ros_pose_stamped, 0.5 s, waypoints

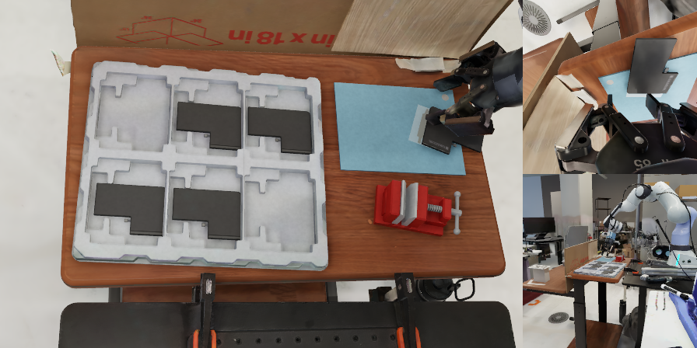R 605 -243 29, 19 46 -87, -93 38 0, 57. Camera 148 200 851, 38 -19 -91, -9 -98 16
pose: {position: {x: 0.6051, y: -0.2429, z: 0.0289}, orientation: {x: -0.539, y: 0.802, z: 0.144, w: 0.216}}
gripper: {position: 0.0571}

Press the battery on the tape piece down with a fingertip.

pose: {position: {x: 0.6006, y: -0.2423, z: 0.0203}, orientation: {x: -0.538, y: 0.801, z: 0.146, w: 0.216}}
gripper: {position: 0.0575}
